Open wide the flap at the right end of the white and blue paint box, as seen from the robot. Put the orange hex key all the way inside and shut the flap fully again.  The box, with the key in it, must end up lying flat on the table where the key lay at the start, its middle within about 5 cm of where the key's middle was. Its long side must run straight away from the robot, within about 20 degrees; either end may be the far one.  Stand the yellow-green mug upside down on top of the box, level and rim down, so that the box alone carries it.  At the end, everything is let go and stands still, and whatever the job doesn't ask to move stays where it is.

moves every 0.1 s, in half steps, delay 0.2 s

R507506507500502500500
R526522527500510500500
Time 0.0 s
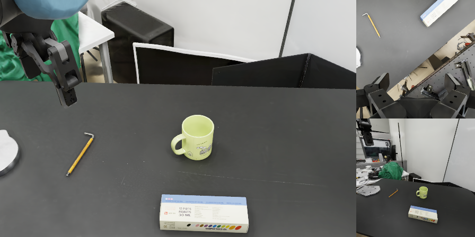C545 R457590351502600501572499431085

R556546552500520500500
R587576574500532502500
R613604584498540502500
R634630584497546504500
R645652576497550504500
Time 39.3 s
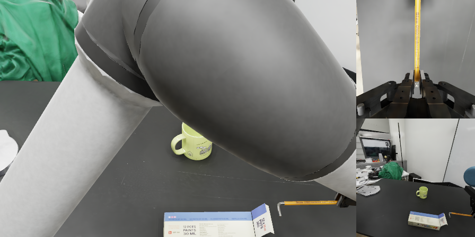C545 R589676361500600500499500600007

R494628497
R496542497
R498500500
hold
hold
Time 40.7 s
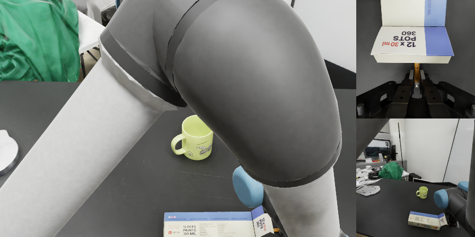C545 R562703360500600500499500600007

R502496502
R502496502
R502498500
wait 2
R502500500500500500514
R502500500500500500512
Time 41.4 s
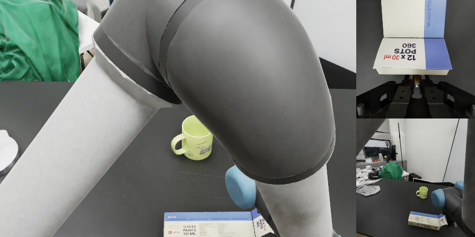C545 R560703360500600500499500600007

R500500500500500500512
hold
hold
hold
hold
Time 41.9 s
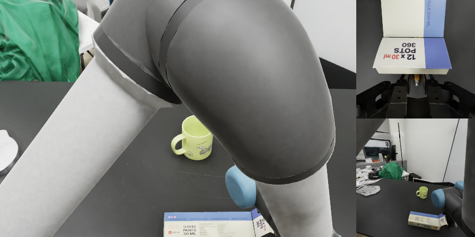C545 R560703361500600500499500600019

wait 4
R502500500499500516500
R504498501499500532500
R506498501499500544500
R504502499500500547500
R504504499500500547500
R506504499500500547500
R506504501499500544500
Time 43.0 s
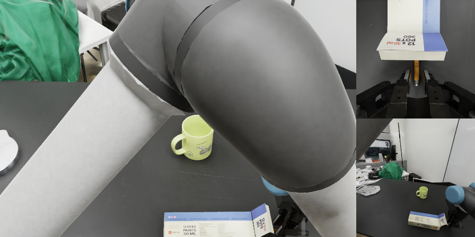C545 R561702360470595500499500600019

R506506499499500544500
R502506500499500528500
R502506498500500526500
R502506500500500526500
R506506499501500531500
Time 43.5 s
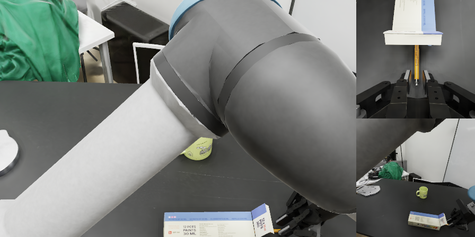C545 R562702361446584499499500600019

R502508500500500526500
R502508498500500524500
R502508500500500526500
R502506498500500522500
R502508500500500522500
